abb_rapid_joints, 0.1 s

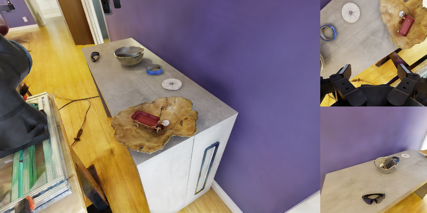R joints -197 -107 114 -97 -88 22, 391 29 365, 2 3 -100, -63 -78 -4, 85. Camera 212 -523 443, 38 65 -65, 84 -54 -5
MoveAbsJ [-197.2,-107.3,113.7,-96.9,-87.9,21.6], vmax, fine, tool0;
g_MoveTo 85.0;

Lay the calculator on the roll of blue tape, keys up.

MoveAbsJ [-186.1,-92.8,110.6,-109.9,-84.8,28.3], vmax, fine, tool0;
